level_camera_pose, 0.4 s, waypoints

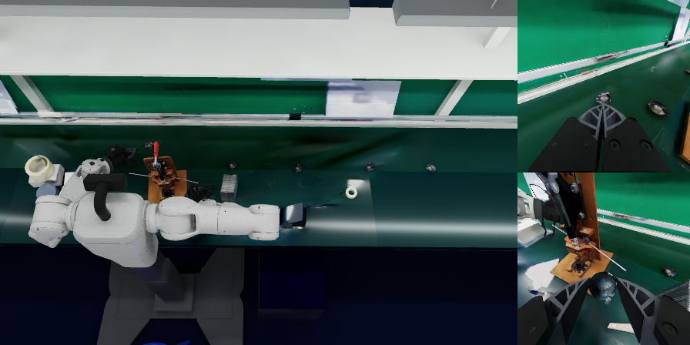R -277 1670 742, -43 61 67, 85 3 52, 42. L -583 1747 1004, 53 45 71, 80 0 -60, 0. Camera 1817, 1 89 45, 100 -1 0
R431918436457561567585503552042 L354937501553545571580500440000

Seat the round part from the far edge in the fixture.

R416930443459562567588508546030 L354937501554545571580500440000
